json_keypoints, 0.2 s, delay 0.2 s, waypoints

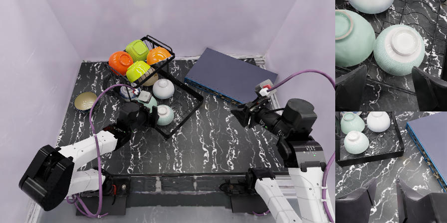R 219 -209 287, 78 56 -27, 58 -82 0, 30. L 305 117 107, 78 -43 -46, -42 -90 12, 67. Camera -126 25 850, 51 2 -86, 0 -100 -2
{"right": {"points": [124.8, -276.0, 319.9, 204.5, -188.8, 287.1, 233.4, -229.5, 287.1]}, "left": {"points": [211.1, 168.9, 161.9, 286.1, 78.0, 112.4, 323.1, 156.5, 101.8]}}

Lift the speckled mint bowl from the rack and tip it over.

{"right": {"points": [124.7, -276.0, 319.5, 204.7, -188.9, 287.4, 233.5, -229.3, 287.6]}, "left": {"points": [220.1, 155.2, 159.9, 288.5, 56.2, 116.6, 336.7, 130.3, 113.6]}}
